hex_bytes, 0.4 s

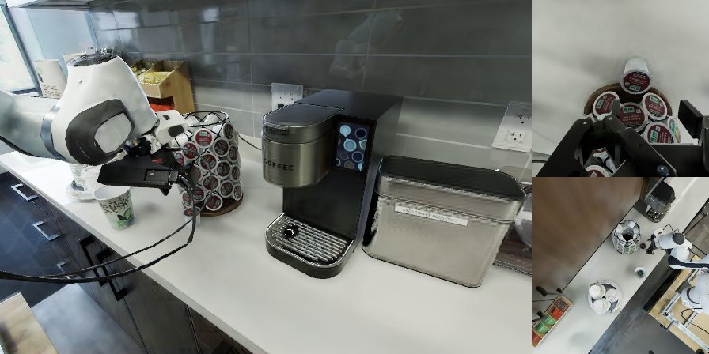R -228 338 556, 11 93 36, -98 3 20, 66. Camera 462, -1 47 88, 100 3 0

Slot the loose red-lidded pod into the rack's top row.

85F7C386979986D7933FE
